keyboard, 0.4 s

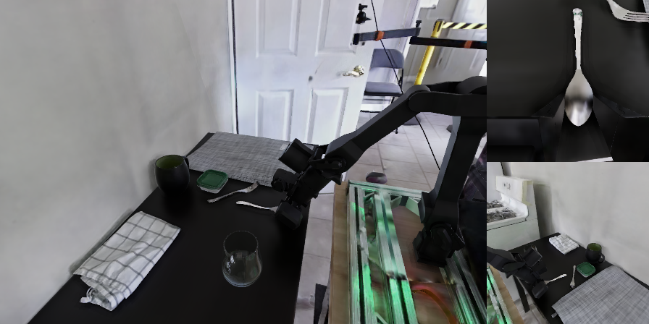R 94 520 558, -45 87 21, 41 0 91, 30. Camera 539, -2 53 85, 100 3 0

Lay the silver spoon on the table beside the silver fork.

> a1 j1 z21
